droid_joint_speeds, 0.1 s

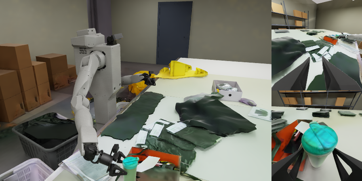R joints -18 -55 -8 31 -33 5 57, 585 -853 134, 94 16 -30, 17 -99 1, 84. L joints -18 27 2 -131 31 27 32, 450 130 271, 64 -77 -8, -76 -64 11, 35. Camera 928 -1651 881, -32 88 -34, 94 34 0

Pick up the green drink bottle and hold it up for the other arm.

[-0.20, 0.03, 0.10, -0.18, 0.07, 0.06, 0.03, 0.08, 0.00, 0.00, 0.00, 0.00, 0.00, 0.00, 0.00, 0.60]
